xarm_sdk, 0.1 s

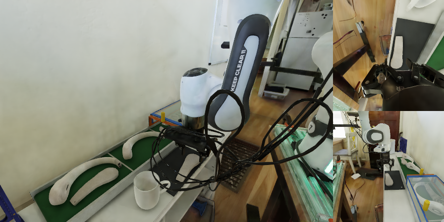R 407 59 85, -2 -15 -99, 99 -17 1, 70. Camera 318 571 514, 33 -85 -42, -93 -36 0
arm.set_servo_cartesian([406.6, 58.8, 84.6, 179.4, 8.8, 80.0])
arm.set_gripper_position(679)

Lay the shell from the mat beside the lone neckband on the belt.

arm.set_servo_cartesian([421.5, 59.8, 80.5, 178.6, 9.0, 78.7])
arm.set_gripper_position(686)
